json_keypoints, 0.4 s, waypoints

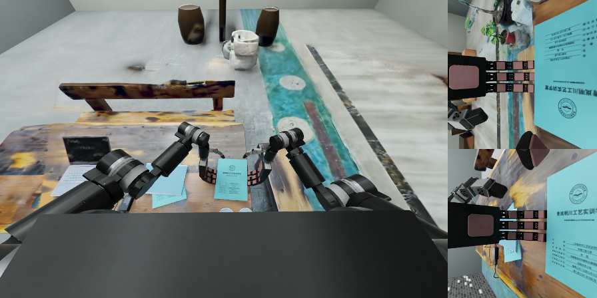R 535 -125 159, 78 29 -56, -63 37 -68, 117, tips -38 85 165, 78 206 222, 74 235 199, 72 253 166. L 540 11 149, 75 -37 -55, 64 17 75, 117, tips -33 -92 163, 64 -215 208, 60 -239 180, 56 -260 151. Base. Camera 112 2 963, 55 0 -84, -1 -100 0
{"right": {"points": [441.8, -159.1, 226.3, 578.1, -149.8, 205.6, 491.6, -99.8, 111.9], "thumb": [-37.6, 85.0, 165.4], "index": [77.5, 205.7, 222.0], "middle": [73.6, 234.7, 198.5], "ring": [71.6, 253.4, 165.9]}, "left": {"points": [450.1, 55.4, 214.5, 583.7, 22.4, 200.4, 496.3, -0.6, 96.8], "thumb": [-33.5, -91.7, 163.4], "index": [63.7, -215.2, 208.2], "middle": [60.2, -238.6, 180.2], "ring": [56.2, -260.4, 151.0]}, "base": [0.0, 0.0, 0.000]}

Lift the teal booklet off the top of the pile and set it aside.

{"right": {"points": [437.1, -180.3, 226.6, 573.4, -170.9, 205.8, 487.0, -121.0, 112.2], "thumb": [-36.5, 85.8, 164.8], "index": [75.9, 206.0, 222.4], "middle": [72.0, 235.0, 198.9], "ring": [70.6, 253.7, 166.3]}, "left": {"points": [439.6, 39.5, 215.4, 573.1, 6.4, 201.2, 485.7, -16.5, 97.7], "thumb": [-34.2, -91.1, 163.9], "index": [62.0, -215.5, 208.7], "middle": [59.3, -238.9, 180.6], "ring": [54.0, -260.7, 151.5]}, "base": [-0.2, 0.2, 0.000]}
